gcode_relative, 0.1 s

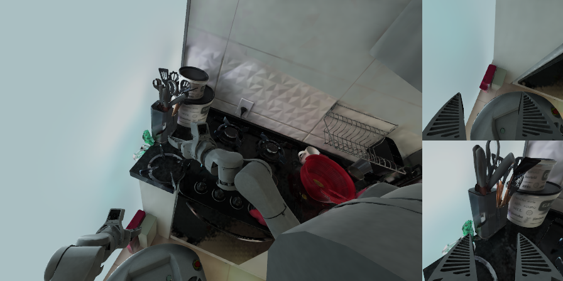R 534 -189 150, 87 8 -49, 10 -100 0, 91. L 349 80 -183, 40 -14 -90, -34 -94 0, 119. Base. Head -26 48. Camera 60 -1 661, 58 -42 -70, -38 -90 22

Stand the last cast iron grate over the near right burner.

T1 G91 G1 X-13.6 Y27.5 Z-19.8 A-0.1 B2.3 C-0.1 S92.5
